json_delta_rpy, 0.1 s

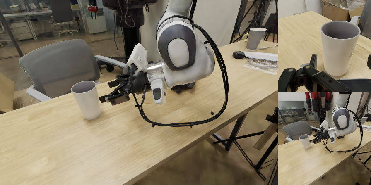R 610 21 109, 72 61 -32, 65 -76 0, 84. Camera 203 207 391, 63 -53 -56, -67 -74 -6

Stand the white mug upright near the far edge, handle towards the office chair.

{"arm": {"position": {"x": 0.3, "y": -0.1, "z": 0.3}, "grip": 1.00}}
